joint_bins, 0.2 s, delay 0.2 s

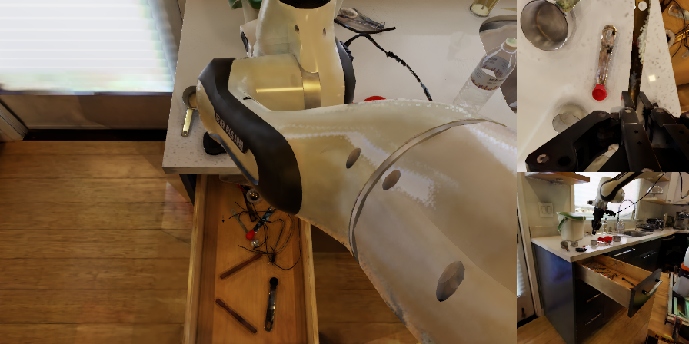R joints -16 5 14 -118 2 137 -59, 622 -15 117, 22 3 -98, -79 59 -16, 9. Camera 224 104 691, 44 -11 -89, -24 -97 0

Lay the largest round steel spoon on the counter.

131 157 123 167 120 121 129 0
